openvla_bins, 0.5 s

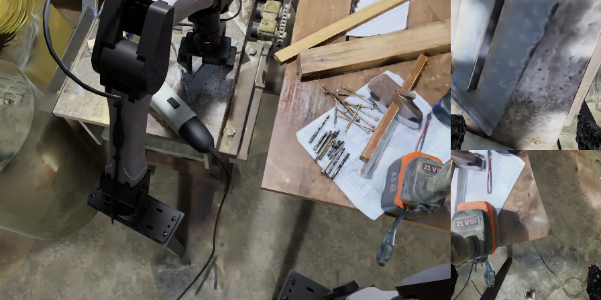R 480 57 515, 19 -4 98, 89 44 -15, 94. L -43 -190 889, -3 49 87, 99 14 -5, 82. Camera 801, 0 -37 -93

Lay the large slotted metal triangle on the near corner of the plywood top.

128 128 128 128 128 128 255 116 124 130 128 128 127 239
